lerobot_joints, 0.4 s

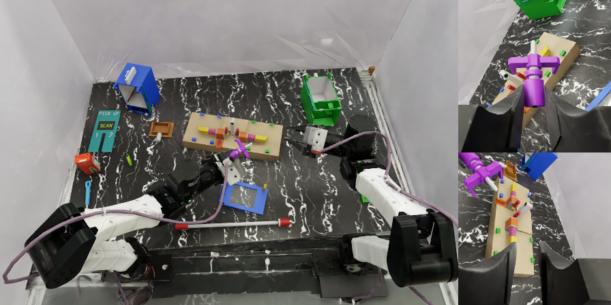R joints 4 68 34 24 -63 -49, 314 -141 230, 38 92 -9, 74 -24 63, 27. L joints -50 71 27 35 -1 35, 266 22 192, 64 -75 -14, -67 -47 -58, 22. Camera -184 18 967, 51 1 -86, -2 -100 -3
{"right_j1.pos": 4.2, "right_j2.pos": 68.1, "right_j3.pos": 33.5, "right_j4.pos": 23.8, "right_j5.pos": -62.7, "right_j6.pos": -48.7, "right_grip.pos": 30, "left_j1.pos": -50.1, "left_j2.pos": 70.6, "left_j3.pos": 27.0, "left_j4.pos": 35.4, "left_j5.pos": -0.5, "left_j6.pos": 35.1, "left_grip.pos": 24}

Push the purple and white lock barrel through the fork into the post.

{"right_j1.pos": -0.1, "right_j2.pos": 74.5, "right_j3.pos": 43.8, "right_j4.pos": 12.6, "right_j5.pos": -50.4, "right_j6.pos": -40.0, "right_grip.pos": 29, "left_j1.pos": -51.4, "left_j2.pos": 78.9, "left_j3.pos": 29.8, "left_j4.pos": 39.2, "left_j5.pos": -17.5, "left_j6.pos": 17.4, "left_grip.pos": 8}
